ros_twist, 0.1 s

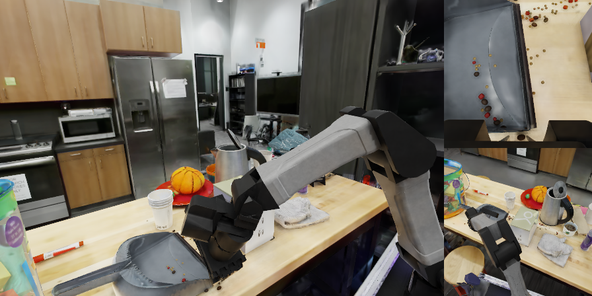R 313 317 30, 57 -5 -82, -13 -99 -3, 20. Camera 5 548 449, 74 -62 -27, -65 -76 -4

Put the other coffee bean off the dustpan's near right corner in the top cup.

twist: {linear: {x: 0.004, y: -0.004, z: 0.000}, angular: {x: 0.02, y: -0.02, z: 0.00}}
gripper: {position: 0.021}
